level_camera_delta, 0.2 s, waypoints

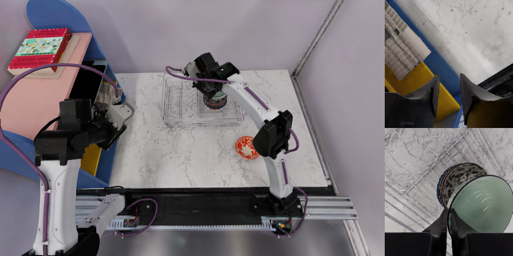R 51 670 560, -21 83 52, 63 -29 72, 4. L -287 575 309, 18 78 60, 71 32 -62, 29. Camera 858, -2 87 50, 100 3 0

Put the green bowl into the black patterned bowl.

R496487509507499503496 L500500500500500500501
